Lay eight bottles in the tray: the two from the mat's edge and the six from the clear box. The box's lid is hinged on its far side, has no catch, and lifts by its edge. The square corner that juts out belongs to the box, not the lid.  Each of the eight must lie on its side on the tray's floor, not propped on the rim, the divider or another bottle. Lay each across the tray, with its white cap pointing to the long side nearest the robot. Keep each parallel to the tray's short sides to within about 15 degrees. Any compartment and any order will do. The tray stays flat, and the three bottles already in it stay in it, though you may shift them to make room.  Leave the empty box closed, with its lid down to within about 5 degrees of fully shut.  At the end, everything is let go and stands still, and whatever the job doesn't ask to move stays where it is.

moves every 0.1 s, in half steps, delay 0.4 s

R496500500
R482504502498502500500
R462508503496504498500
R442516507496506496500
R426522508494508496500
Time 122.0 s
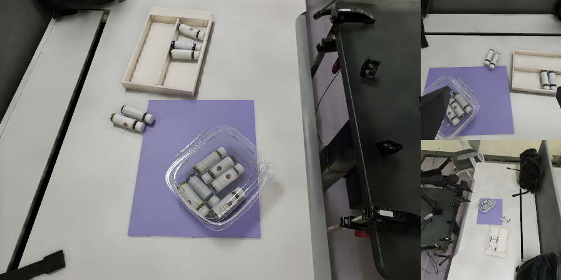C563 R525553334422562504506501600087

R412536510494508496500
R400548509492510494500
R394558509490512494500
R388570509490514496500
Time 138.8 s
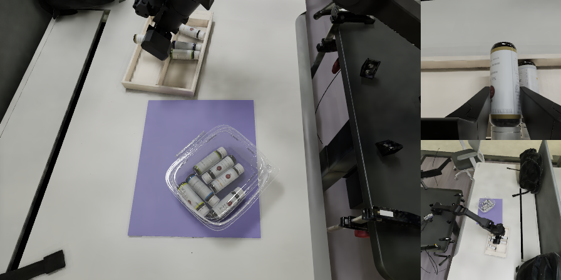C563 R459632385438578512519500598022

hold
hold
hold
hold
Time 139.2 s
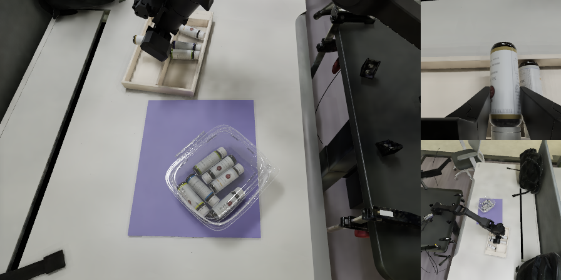C563 R459632385438578512519500598022

R500510502
R500522502
R498528500
R500532500
R500520498
R500520500
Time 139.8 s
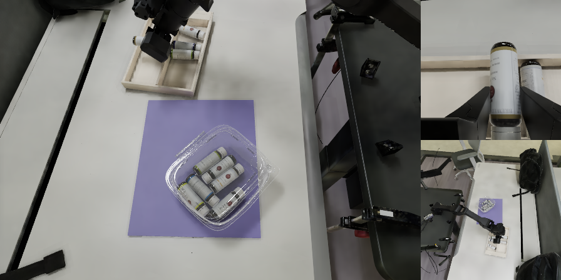C563 R459633385438578512519500598022

R498524500
R498520500
R500514498
R500508498
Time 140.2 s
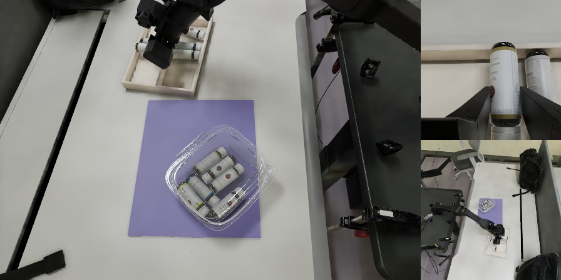C563 R459638385438578512519500598022

R500506500500498500514
R500504502500498500507
R500498500
R502494502500500500494
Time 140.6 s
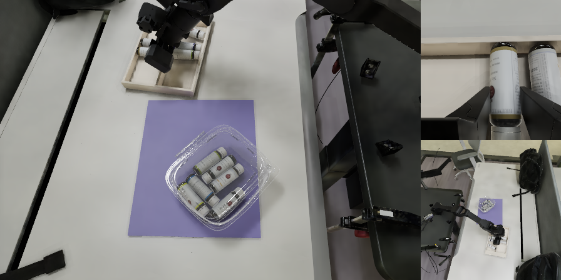C563 R459641385438578512519500598022

R506462498
R510434496
R540424485500500500532
R569428472500500500533
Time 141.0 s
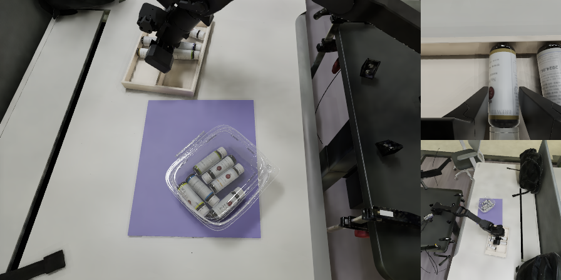C563 R459641385438578511518500598026

R552464481500500498520
R516486494
hold
hold
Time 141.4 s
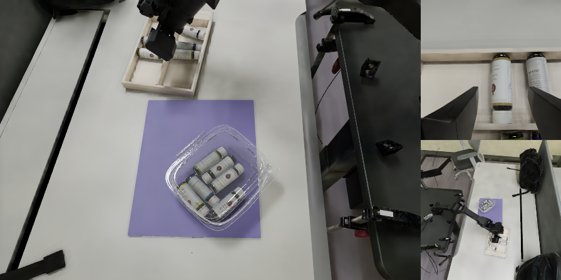C563 R464629383438578511518501598051

hold
hold
R500500494502498500500
R506496482504490500500
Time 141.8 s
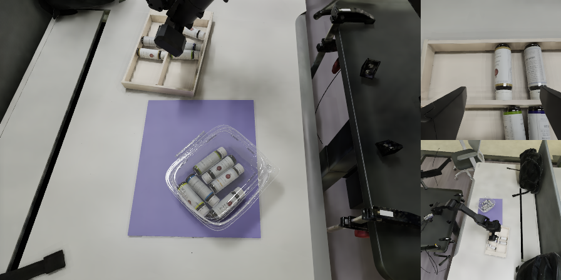C563 R468625382438578511518500598060

R513492460508480500500
R519486442512470498500
R528482425514462498500
R538480413516456500500
R548482403520450503500
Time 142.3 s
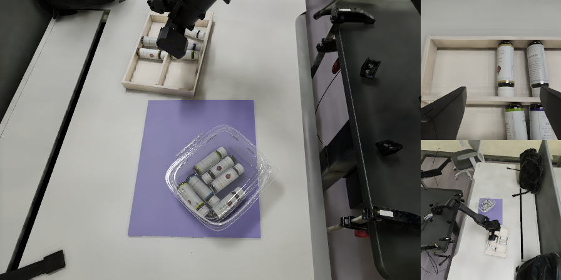C563 R469625379438578510514498599060

R559484397522446503500
R571486396522444503500
R581488396522442505500
R587494400522444507500
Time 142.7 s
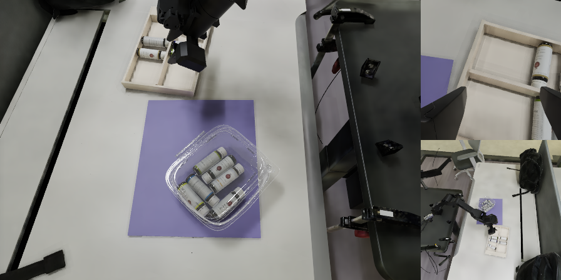C563 R476621364436577500486489598060

R590498406522446509500
R590500414520448511500
R586502426518452510500
R578506438516460510500
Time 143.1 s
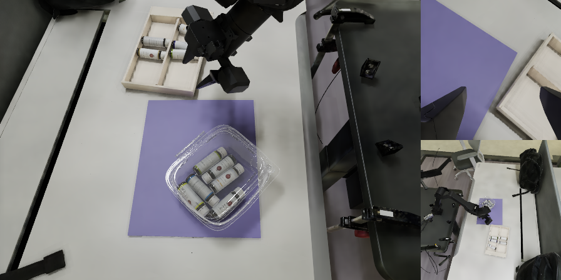C563 R490617343437576486450474583060

R565506452512468508500
R551506465510476506500
R528502481506484504500
R512502490502494502500
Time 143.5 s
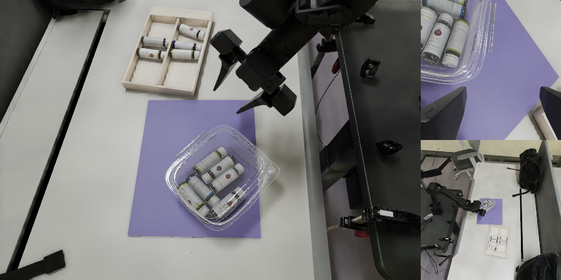C563 R508617327438574473428461557060

hold
hold
hold
hold
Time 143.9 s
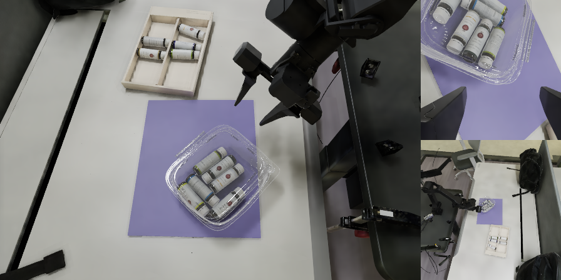C563 R516618321440573468422455543060

hold
R496508496500498500500
R492522492
R490528490500496500500
R490526490
R492528490500496500500
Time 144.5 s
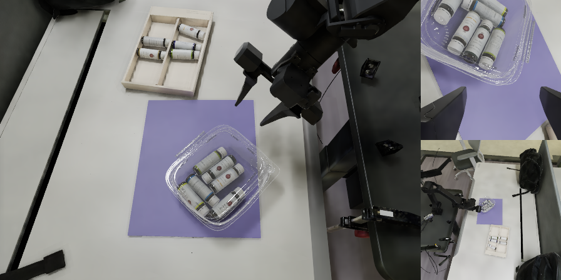C563 R516618321440573468422454543060

R494518496
R496520498
R496522498
R498518498
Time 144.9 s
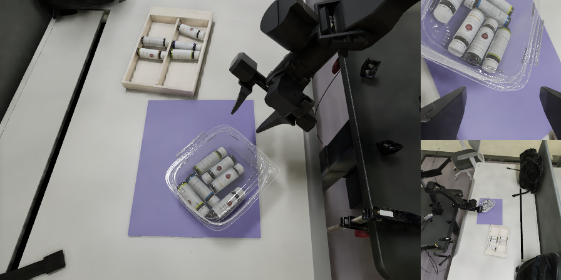C563 R515623319440573466421455541060

R494508494
R490504488
R492504490
R494502496
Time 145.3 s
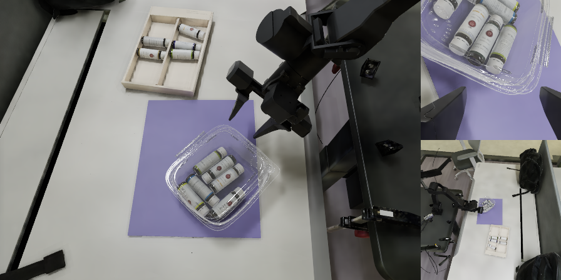C563 R514627318441573466421455541060

R496486500
R498472502
R494458508492512502500
R492454512484522504500
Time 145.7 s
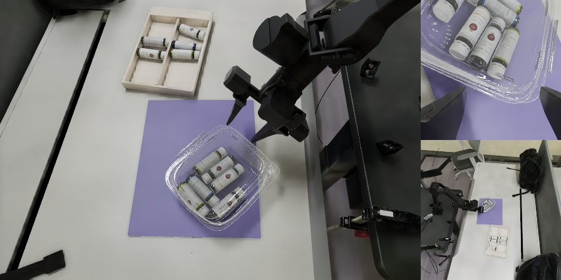C563 R513628317441573466421455540060

R487454522478530501500
R481454530478532499500
R479464533476532495500
R481474532476530491500
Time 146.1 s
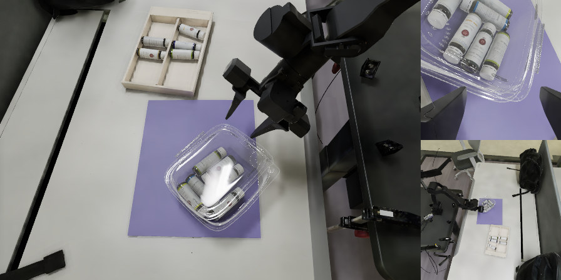C563 R512622318439572466423456546060

R481484526478528491500
R481488522478526491500
R486492516484518494500
R482496514484516494500
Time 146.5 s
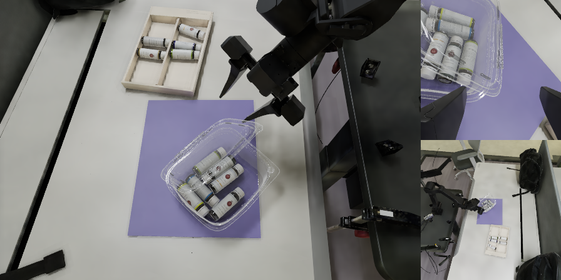C563 R508614323433568470435466568060

R478498513482518494500
R478498513482520494500
R478500511482518494500
R474502507482518494500
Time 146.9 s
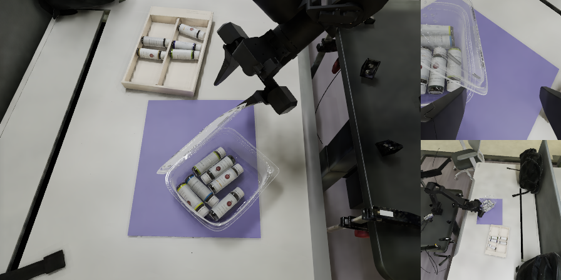C563 R505612327432568473446479581060

R472504507482518494500
R474506509482518494500
R474512507482518494500
R474510505482516496500
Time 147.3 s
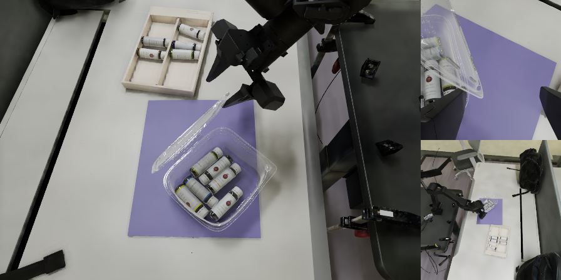C563 R500612330432568473456491590060

R474512505482516494500
R474512505482518494500
R474514503480518493500
R484510502488510496500
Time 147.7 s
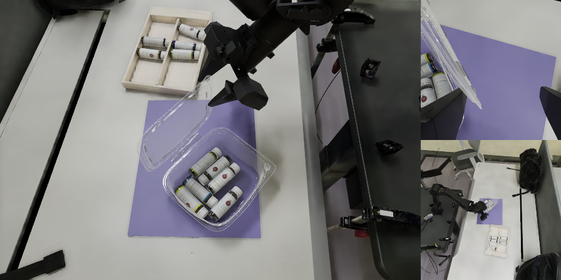C563 R495614331431568474468504595060

R486512502488510496500
R482516500484514496500
R478520503480518493500
R484522506476520491500
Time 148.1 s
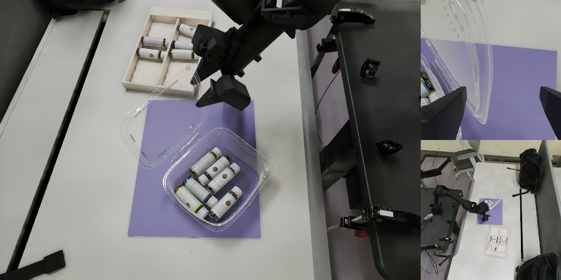C563 R490616332431568474481517597060

R490524508474524491500
R494522506472526489505
R496520502472526489505
R494518496472526487508
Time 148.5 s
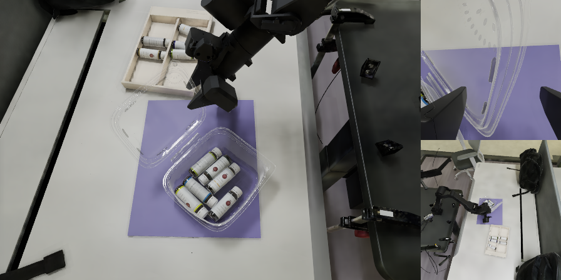C563 R487620333431568474491528596060

R492516492470524487500
R492518496472524487507
R494520498472526487500
R496522498472526487508
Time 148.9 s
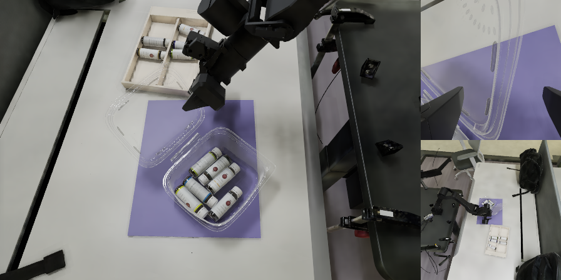C563 R485624334432568474511545589065

R496522498472526487505
R498520498478522491506
R500522496480518491500
R510510498488510494500
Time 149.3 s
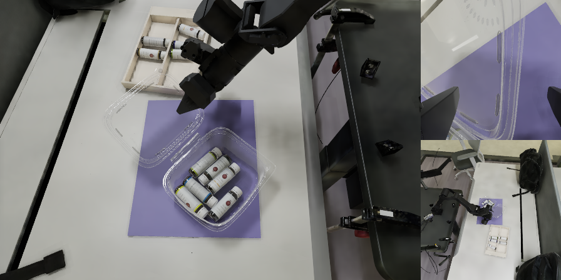C563 R484628333434570473532559575073

R516492504
R520480507
R522478509
R526462511
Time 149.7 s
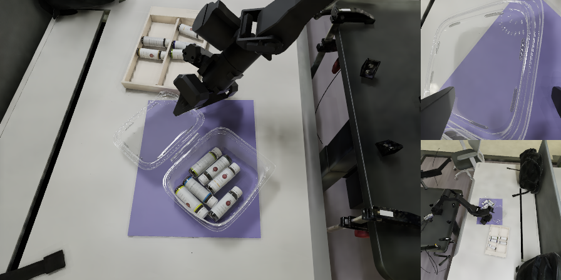C563 R485632332435571473546566560079

R530448511500502500500
R526420509
R520404505
R519406466510488498460
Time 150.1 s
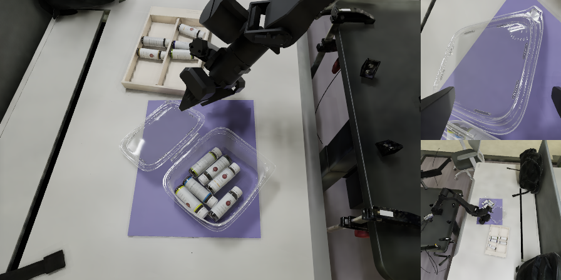C563 R488628334435571473547566559079

R522418429520474495460
R515456444544448507468
R506486482563428524490
R500504504573418532509
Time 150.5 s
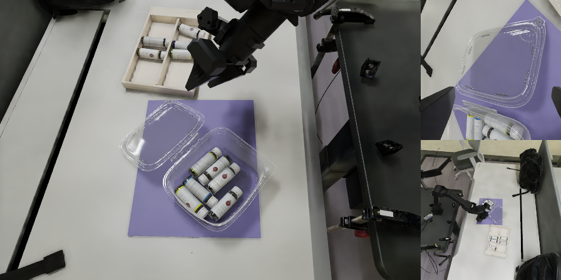C563 R493612335435571473547566559072

R500504500575416532500
R500502498546450517500
R500500500514484504500
hold
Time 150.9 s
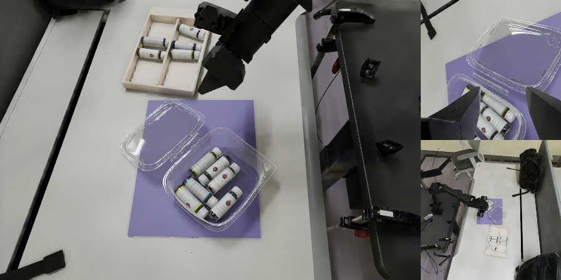C563 R495604327439574472512544589034

hold
hold
hold
R505516480504492498500
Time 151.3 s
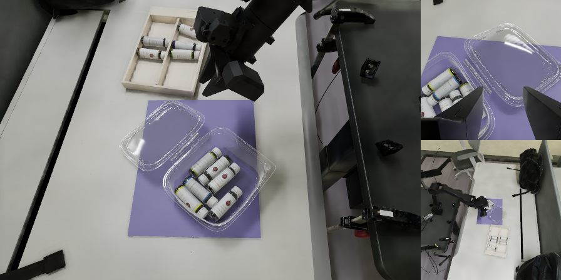C563 R495604326439574472480520596032

R522550437516474492500
R545590387530452485500
R567606366536440481500
R573596382534440485500
R556566425524458491500
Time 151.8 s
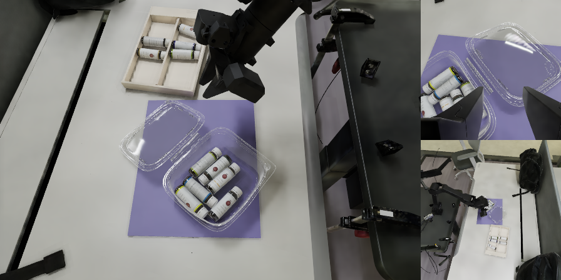C563 R496606324441575471477518596032

R525530471510482496500
R504506496
hold
hold
